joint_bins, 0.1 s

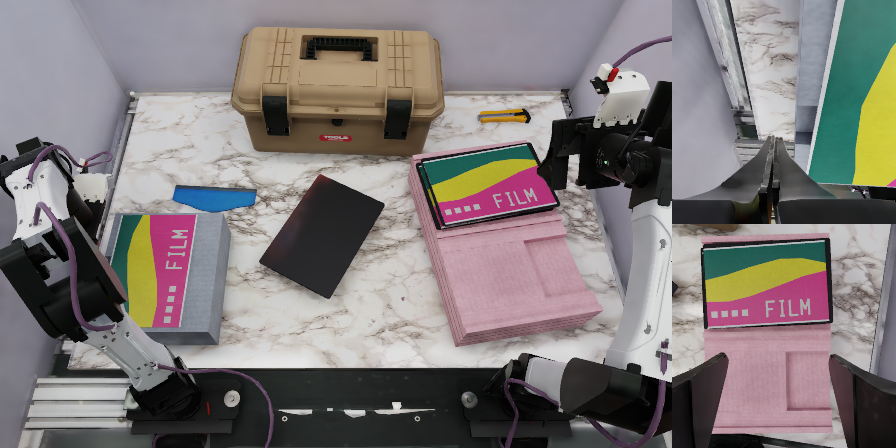R joints -17 72 93 -63 -19 -17, 301 -345 336, 76 12 -64, 16 -99 0, 85. L joints 32 101 81 -66 -2 33, 245 494 117, 3 7 -100, -1 -100 -7, 0. Camera -156 25 960, 49 0 -87, 0 -100 0

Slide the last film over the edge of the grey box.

128 128 128 128 128 128 253 128 128 128 128 128 128 0
